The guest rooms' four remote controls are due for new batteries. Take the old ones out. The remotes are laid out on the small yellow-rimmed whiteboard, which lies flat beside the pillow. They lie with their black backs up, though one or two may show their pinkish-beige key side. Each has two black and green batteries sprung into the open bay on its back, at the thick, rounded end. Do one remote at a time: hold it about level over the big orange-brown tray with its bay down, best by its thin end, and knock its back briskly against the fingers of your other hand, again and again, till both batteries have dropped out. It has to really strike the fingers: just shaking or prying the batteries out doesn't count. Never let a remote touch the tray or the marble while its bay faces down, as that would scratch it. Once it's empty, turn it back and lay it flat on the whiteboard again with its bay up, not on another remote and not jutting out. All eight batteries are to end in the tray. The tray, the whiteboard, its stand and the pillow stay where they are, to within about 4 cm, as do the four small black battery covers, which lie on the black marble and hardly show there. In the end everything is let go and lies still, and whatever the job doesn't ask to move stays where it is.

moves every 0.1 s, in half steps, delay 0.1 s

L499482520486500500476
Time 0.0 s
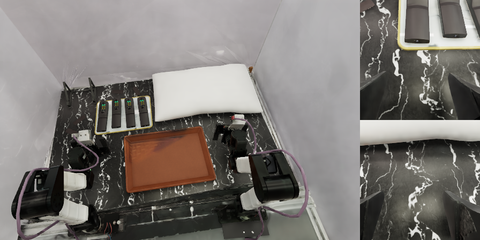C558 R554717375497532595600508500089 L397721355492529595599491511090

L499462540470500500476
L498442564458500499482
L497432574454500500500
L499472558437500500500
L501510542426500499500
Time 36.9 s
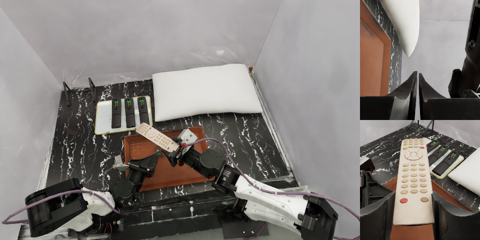C558 R483670331421503561561501579048 L475694329529501596500400501000

R500496500473500523490 L494484481500496500540
R500496500444500543490 L486464464502494500540
R500496498417500564490 L483446458502492498540
R499496496404498574490 L481442461502490502540
R495498489397496582490 L480456481499486510540
R494500487395496583490 L485464494498486516528
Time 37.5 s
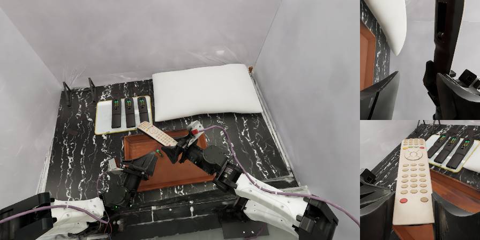C558 R484669333422503562558542570048 L472682323527495596493400497065

R494506487392496585490 L492456503498486516505
R494514487391496583490 L498446504500488516500
R495520489389496583490 L502452514500492516500
R495520491389496583490 L507460523500494516500
R497518494418496562490 L515480544498496516500
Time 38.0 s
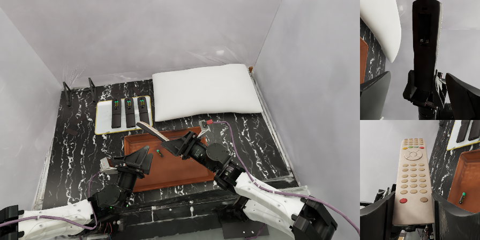C558 R484667332421503562524594526048 L469672323520495598494400496082

R499514496447498540490 L519492557498498514500
R502510498471498523490 L524496549499502510500
R502510498486500512490 L531498540499506508500
R502516498491500505490 L532488530502510502500
R502520498494500501490 L528472530504508497500
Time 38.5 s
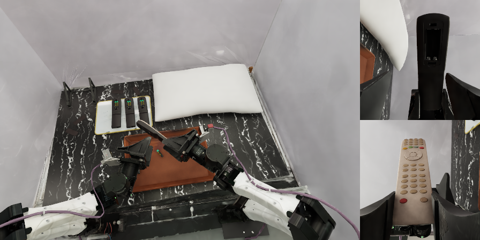C558 R484666332420502561502600499048 L469673332516499599502400499082

R502522498 L525472527506506497500
R502520500 L525472523506506497500
R500512500 L524470521507506495500
L521468523507504495500
L519466523507504495500
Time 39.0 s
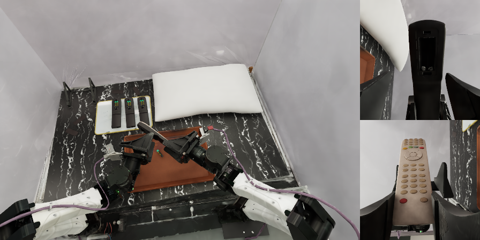C558 R484669332421504561502600496048 L471674336517500599503400500082

L520468519507504495500
L519468512507504495500
L517470508507504495500
L515470506507504495500
L513470506507502495500
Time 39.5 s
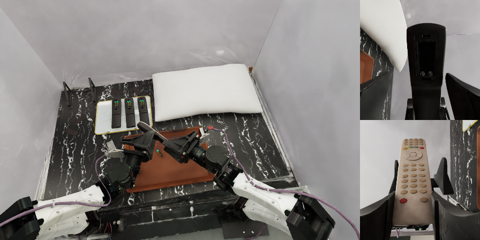C558 R484669332421504561502600496048 L471674338518500598503400500082

L513470506507502495500
L511474505507502495500
L508484501
L504494501
hold
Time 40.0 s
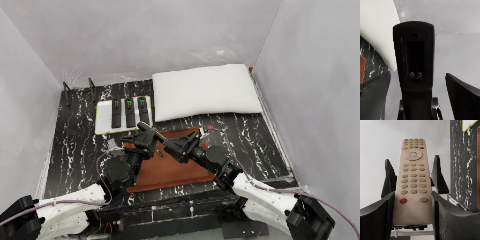C558 R484669332421504561502600496048 L473670339519497598499400497082

hold
hold
hold
L500504500498500502460
L500502500498500502460
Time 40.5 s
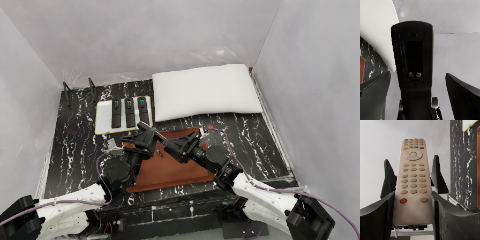C558 R484669332421504561502600496048 L473670339519496598500400496077

L500502500498500502460
L500500498500500500460
L500500498500500500460
L500500500500500500460
R500502500500500500534
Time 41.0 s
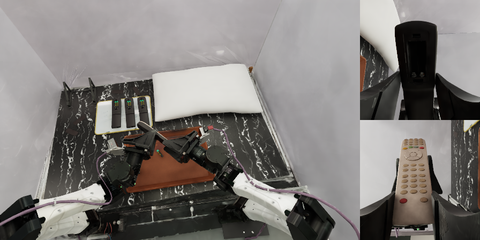C558 R484669332420503561501600497048 L473670339519497598500400497049

R500502500500500500534
R500502500500500500533
hold
L500496498
L500496498
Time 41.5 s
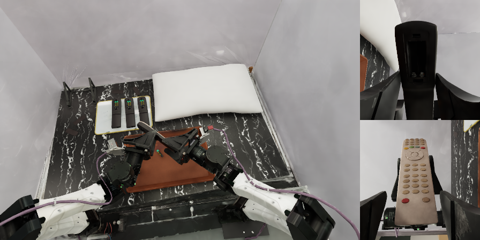C558 R484669332420503561501600497082 L473671339519498598501400497049

L500496498
R525504481 L500496500
R547504462 L500496500
R552506458 L500496500
R556510453 L493496505
R552524454493498493500 L487496508
R539538467489498489500 L469500522497502506490
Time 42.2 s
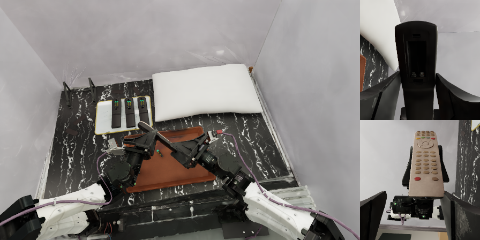C558 R492664325421496561497600501082 L473670339519497598500400497049

R523538481489498489500 L455502535493504511490
R502544496488498486500 L440510543487508521490
R494550503486498486500 L438518545482514530490
R496540501487500488500 L460524529482516528490
R498530500491500491500 L462538527478520531490
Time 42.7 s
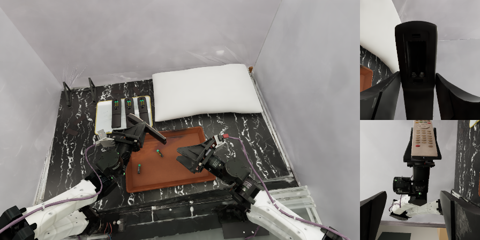C558 R496665322420498560498600501082 L461668348517501599507400500049

R498524500493500493500 L462546527476524533490
R498514500 L456544531476524533490
R498506500 L443538537478520533490
L449540534475524535490
L456544533475526535490
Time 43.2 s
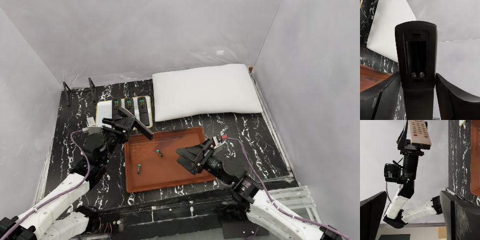C558 R496670322420504560502600496082 L449672356522516596524403510049

L447548536473524535490
L445548533475524535490
L448546532476524533490
L443544533476522533490
L441542533476522533490
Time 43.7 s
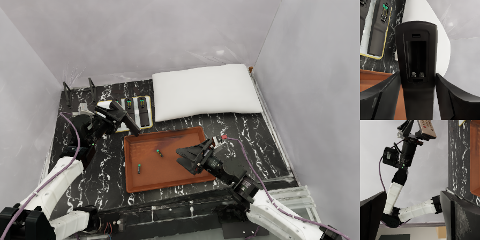C558 R496670322420504560502600496082 L436678366525533591544412520049

L442540531478522531490
L437542532478522533490
L437546532476522533490
L444544527476520531490
L442550529474520533490
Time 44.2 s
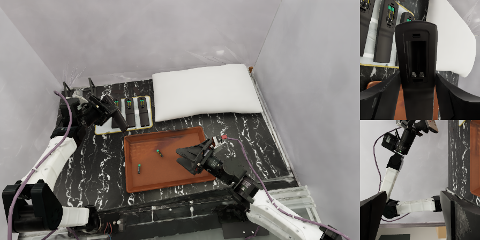C558 R496670322420504560502600496082 L423682375525548584561425525049

L442556529471520535490
L453550520474518529490
L453558522472518533490
L451564520469518536490
L460552517476512531490
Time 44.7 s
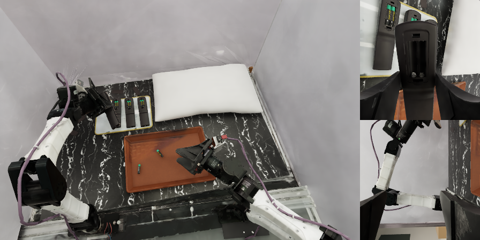C558 R496669322420504560502600497082 L413688384522562576577441525049

L451560520473512535490
L443566517469512536490
L452550516476510531490
L447556521474510533490
L442564513469510536490
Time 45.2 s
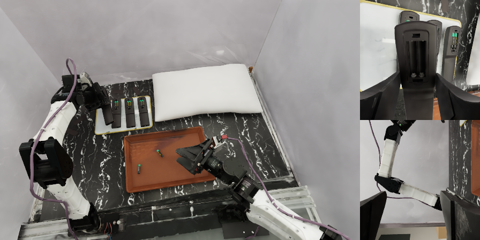C558 R496669322420503560502600497082 L406694393515573567589460523049

L450548512474508531490
L448558514471510535490
L447568505465510538490
L448572512467512540490
L455584508467512538490
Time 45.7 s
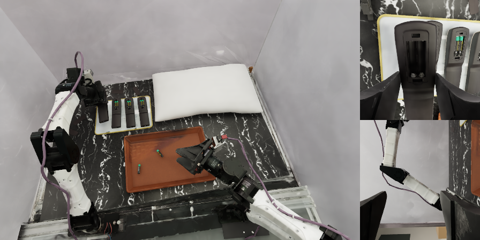C558 R496669322420503560502600497082 L398701401504581559596480520049

L470596484468508528490
L481588475473506521490
L493566475482504514490
L499558478487502508490
L500558482489500507490
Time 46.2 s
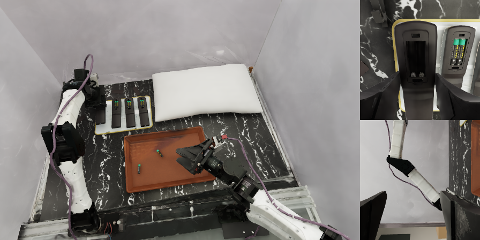C558 R496669322420503560502600497082 L392713403495586550598496517049

L500554484491500505490
L500548486494500503490
L500546486492500503490
L500544486492500503490
L500540488494500503490
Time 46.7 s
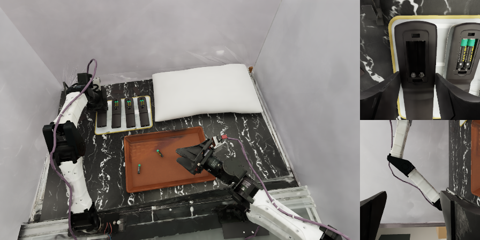C558 R496669322420503560502600497082 L392718402494587549599497517049

L502546486492498501490
L502550482490498501490
L501542480490498501490
L503538480490498501490
L503538480490498501490
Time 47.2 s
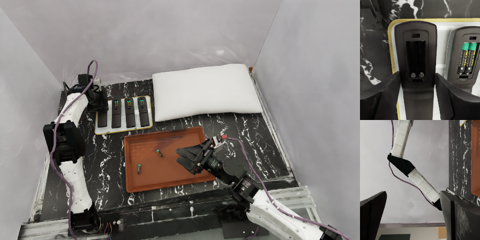C558 R496669322420503560502600497082 L392720403494586550599498516049

L501534480490498501490
L501534480490498501490
L501534478490498501490
L501530480490498501490
L502520486492498501490
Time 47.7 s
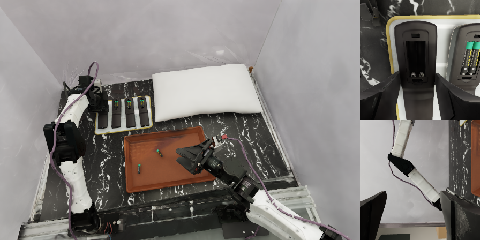C558 R496669322420503560502600497082 L392722402494587548599498517049

L501508496
hold
hold
hold
hold
hold
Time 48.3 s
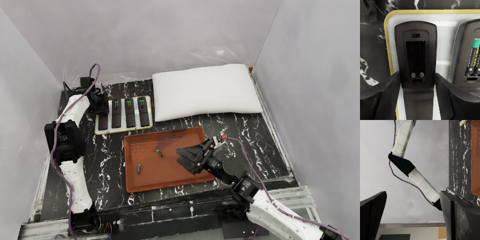C558 R496669322420503560502600497082 L392724401493588547599499517049

hold
hold
hold
hold
L502500498500500498517
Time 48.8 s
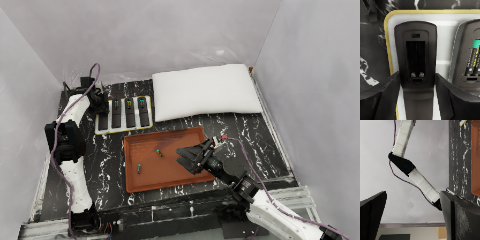C558 R496669322420503560502600497082 L392724401492588546599500517049

L502500498500500500517
L500500498500502500516
hold
hold
hold
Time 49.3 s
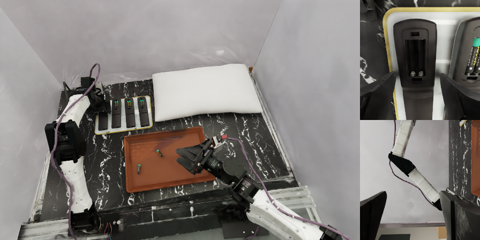C558 R496669322420503560502600497082 L392724400493589545599499517065

hold
L500452498
L501406496
L505372491
L509348491
L535390494506498501500
L555432495506498501500
L562464502508498501500
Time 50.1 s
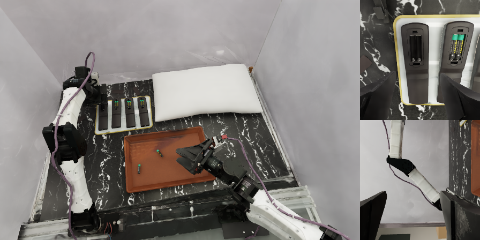C558 R496669322420503560502600497082 L394709402493588547599499517065

L557468509510496501500
L539466513514494502500
L522460519518490502500
L514460520518490504500
L510460517516492504500
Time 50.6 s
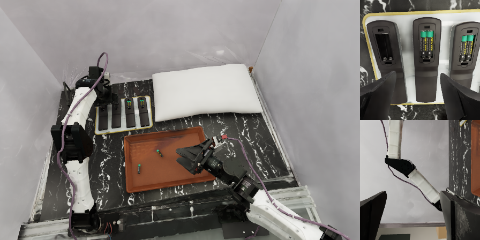C558 R496669322420503560502600497082 L406710403494588548599499515065

L506456517516492504500
L512458518516494502500
L512458516516494502500
L510458515516494502500
L506460515514494502500
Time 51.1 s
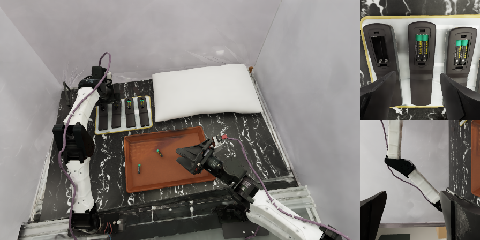C558 R496669322420503560502600497082 L408710404492586550599499516065

L501462510514494502500
L497462508512494502500
L495462507512496503500
L495460507512496503500
L495460507512496503500
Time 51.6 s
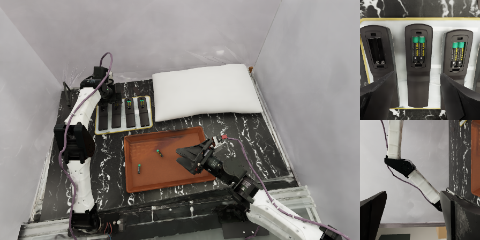C558 R496669322420503560502600497082 L409710405492586551598499517065

L497460506510496501500
L498464504510498501500
L499474504506498501500
L500490502
L500506500
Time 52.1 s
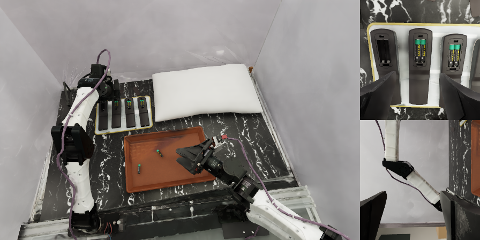C558 R496669322420503560502600497082 L409704406490583556598499519065

L500512500
L500512500
L500510500
L500510500
L500510500
L500510500
L500510500
L500512500
L500514498
